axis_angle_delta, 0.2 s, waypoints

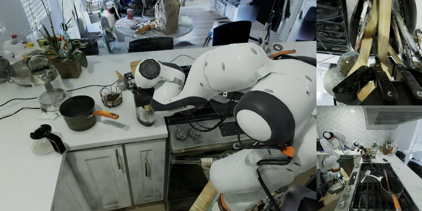R 583 -116 195, 57 -44 -70, 56 83 -7, 22. Camera 0 452 769, 49 -58 -65, -77 -64 0

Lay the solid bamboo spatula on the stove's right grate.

position: 0.1 0.0 3.1; gripper: 0.0
